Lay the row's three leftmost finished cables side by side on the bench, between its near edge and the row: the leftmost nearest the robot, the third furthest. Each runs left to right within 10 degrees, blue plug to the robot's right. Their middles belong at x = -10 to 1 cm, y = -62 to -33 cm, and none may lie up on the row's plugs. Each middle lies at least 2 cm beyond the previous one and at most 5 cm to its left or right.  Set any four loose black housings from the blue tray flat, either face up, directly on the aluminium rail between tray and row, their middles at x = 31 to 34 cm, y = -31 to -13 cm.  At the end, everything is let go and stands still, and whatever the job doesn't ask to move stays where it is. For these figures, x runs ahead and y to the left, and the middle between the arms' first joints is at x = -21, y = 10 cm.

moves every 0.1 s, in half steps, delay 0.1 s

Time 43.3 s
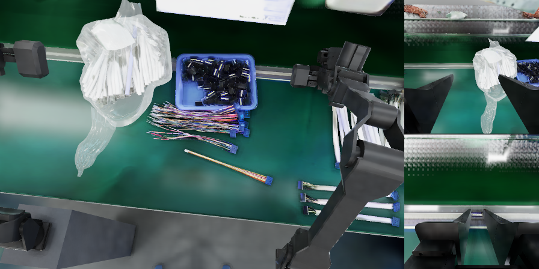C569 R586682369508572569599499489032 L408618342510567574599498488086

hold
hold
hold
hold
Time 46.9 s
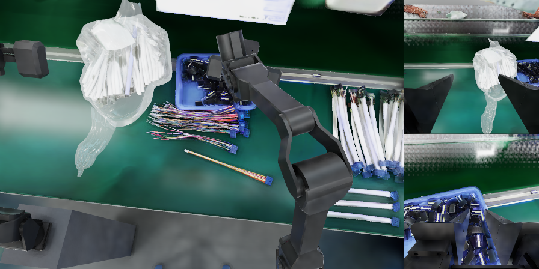C569 R530671364523575562595495470029 L408618342510567574599498488086

R502514509
R501510507
R500514503
R498510501
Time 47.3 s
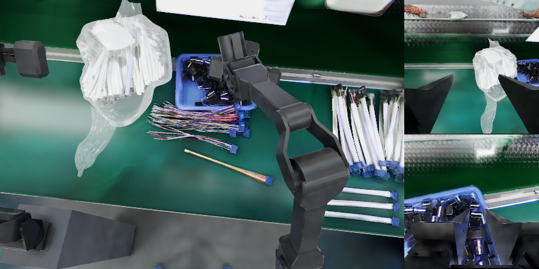C569 R531674365523575562595495470029 L408618342510567574599498488086

R499506498
R500504500
R500502500502500499485
R498500501502500499485
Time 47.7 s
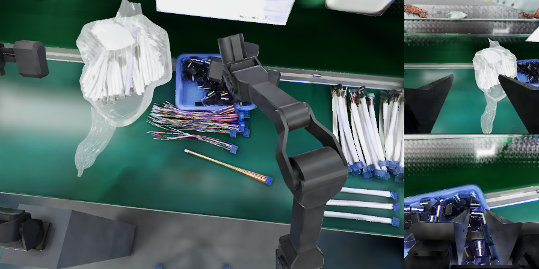C569 R531675365523575562595495470024 L408618342510567574599498488086

R500502500500500500495
hold
hold
R499488496500500500506
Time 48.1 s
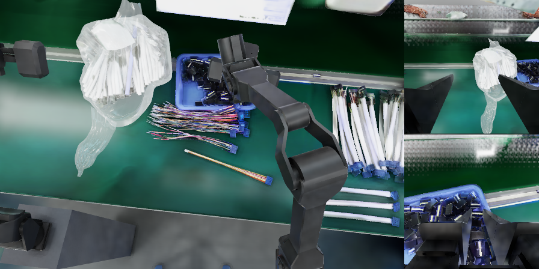C569 R531675365523575562595495470019 L408618342510567574599498488086

R498476491
R497472490
R497472490
R498484494
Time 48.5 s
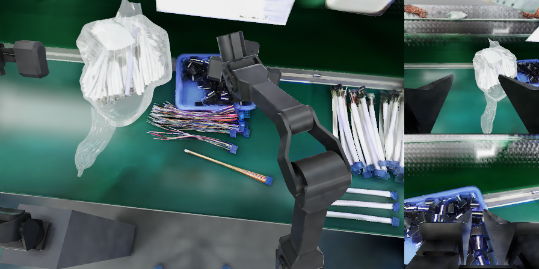C569 R530671364523575562595494471019 L408618342510567574599498488086

R500496497
hold
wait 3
R514504504
R544512516498494501500
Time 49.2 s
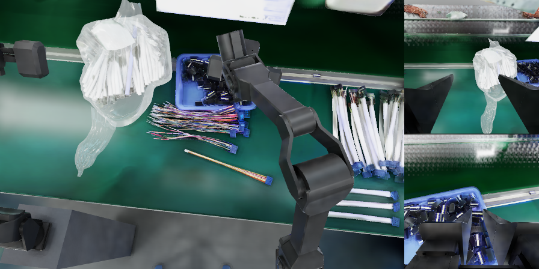C569 R530670363523575562595495471019 L408618342510567574599498488086

R586522528498490504500
R623530533498484504500
R645530528501482504500
R652524517506482501500
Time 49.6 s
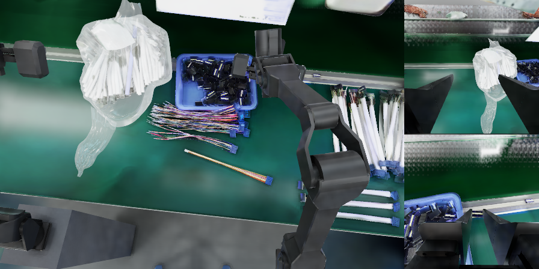C569 R553675369515576563598498479019 L408618342510567574599498488086

R640518506509482498500
R613510497509484498500
R573506496506490498500
R527502499
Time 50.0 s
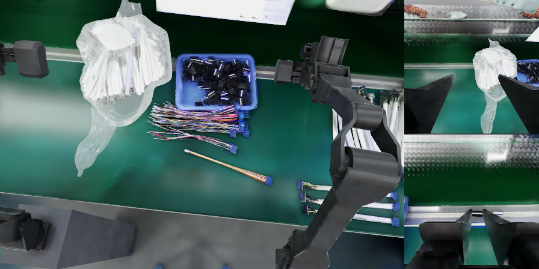C569 R577678369508572568599500489019 L408618342510567574599498488086

hold
hold
hold
hold
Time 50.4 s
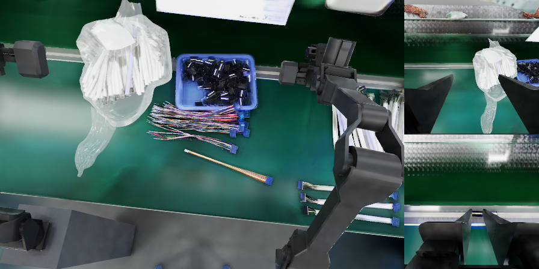C569 R577678369508572569599500490019 L408619342510567574599498488086

R501510504
R501516507
R501516507
R501512504
R501514502
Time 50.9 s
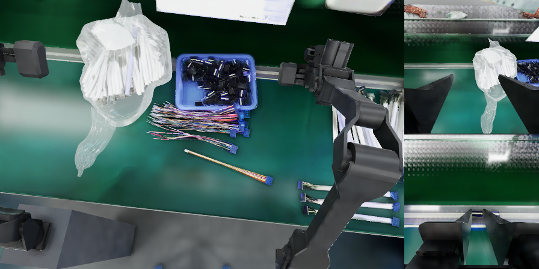C569 R577681370508572569599500490019 L408619342510567574599498488086

R502512499
R499506498500500500514
R500500500500500500510
hold
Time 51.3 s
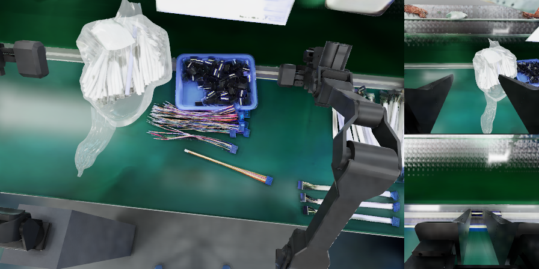C569 R577682370508572569599500490028 L408619342510567574599498488086

hold
hold
hold
hold
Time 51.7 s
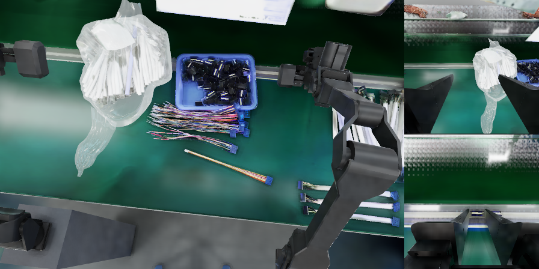C569 R577682370508572569599500490029 L408619342510567574599498488086

hold
R499488496
R499476493
R499472493
R499470493
R500472490
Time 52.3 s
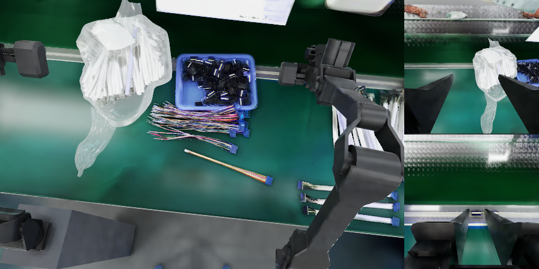C569 R577678369508573568599500490029 L408619342510567574599498488086

R498478494
R500492497
hold
hold
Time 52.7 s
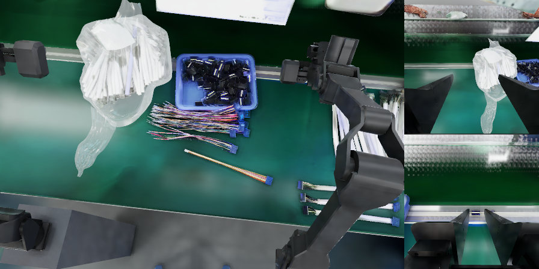C569 R577675368508572568599500489029 L408619342510567574599498488086

hold
R481498505500502500500
R427494512498508501500
R363490517497512502500
R321484509500516503500
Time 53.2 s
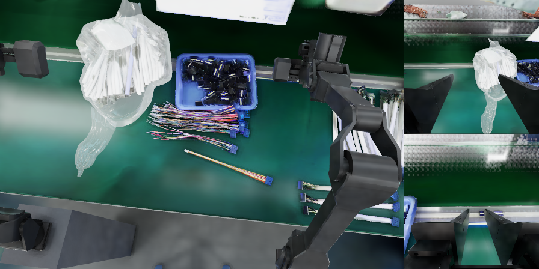C569 R563674370510573567599499485029 L408619342510567574599498488086

R314480494502516503500
R340480482505514503500
R398484484506510501500
R459492494
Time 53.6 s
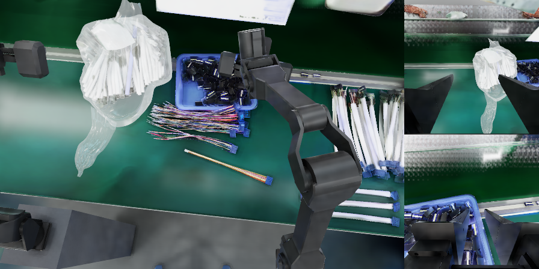C569 R534671369516572568597500477029 L408619342510567574599498488086

R494498499
hold
hold
hold
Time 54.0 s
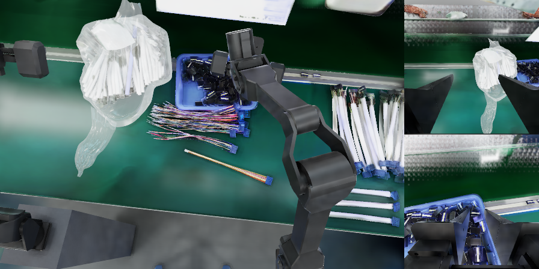C569 R531670368518571568597500475029 L408619342510567574599498488086

hold
R501512504
R502520509
R500522510
R502518509
R499514506
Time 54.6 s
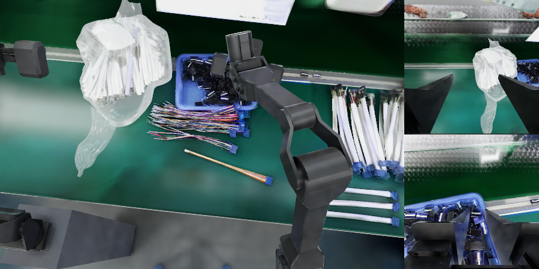C569 R532674370518571568597499475029 L408619342510567574599498488086

R500514503
R500514503
R498510501
R499506498
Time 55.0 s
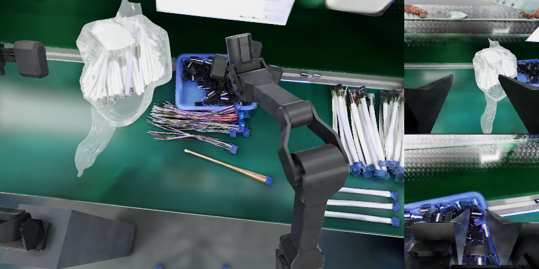C569 R532676370518571568597500475029 L408619342510567574599498488086

R499504498
R499504498500500500486
R500504500500500500486
hold
